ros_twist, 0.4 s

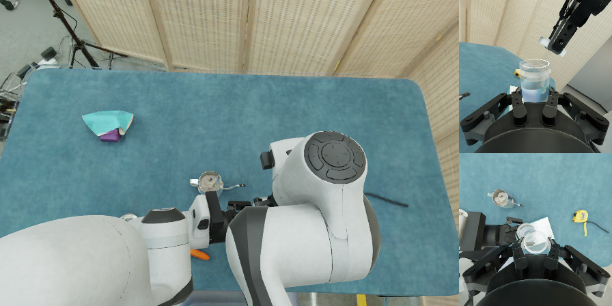R 393 -126 228, 1 -1 -100, 25 -97 1, 53. L 372 -111 127, 19 -96 -20, -83 -27 48, 51. Camera 273 -3 856, 35 0 -94, 6 -100 3

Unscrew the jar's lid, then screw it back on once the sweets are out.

right_twist: {linear: {x: -0.065, y: -0.007, z: -0.029}, angular: {x: 0.00, y: 0.01, z: 0.00}}
right_gripper: {position: 0.013}
left_twist: {linear: {x: -0.032, y: -0.042, z: -0.030}, angular: {x: 0.24, y: -0.69, z: -0.14}}
left_gripper: {position: 0.011}
